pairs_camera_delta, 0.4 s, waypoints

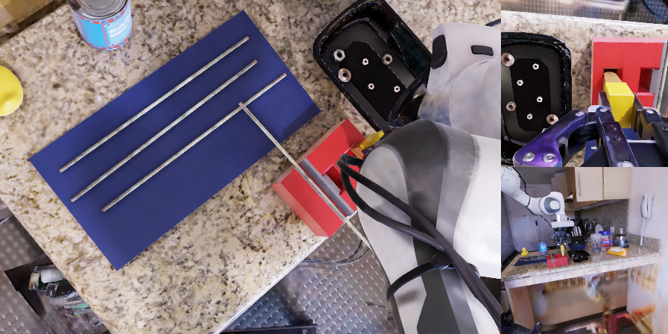R 164 -25 634, -19 10 98, -71 67 -21, 23. Camera 708, 19 -11 -98

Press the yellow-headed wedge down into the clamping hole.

position x=-20 y=+22 z=-25 rotation rx=-0.6 ry=-0.1 rz=-0.2 grip=-23
